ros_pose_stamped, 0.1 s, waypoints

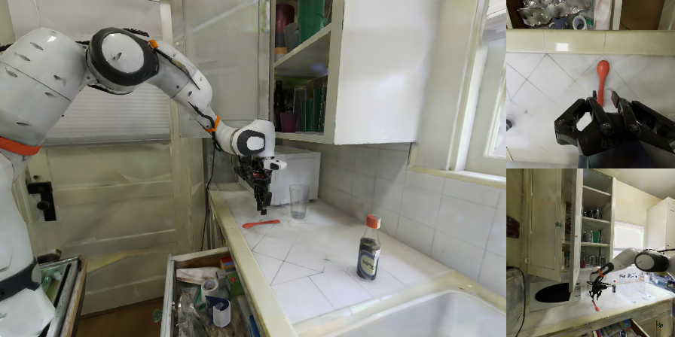R 674 34 68, -2 0 -100, 30 95 0, 41. Camera 209 -572 390, 56 80 -20, 82 -57 0
pose: {position: {x: 0.6745, y: 0.0343, z: 0.0684}, orientation: {x: -0.152, y: -0.988, z: 0.000, w: 0.009}}
gripper: {position: 0.0411}

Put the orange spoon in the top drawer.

pose: {position: {x: 0.6745, y: 0.0343, z: 0.0284}, orientation: {x: -0.151, y: -0.989, z: -0.001, w: 0.004}}
gripper: {position: 0.0424}
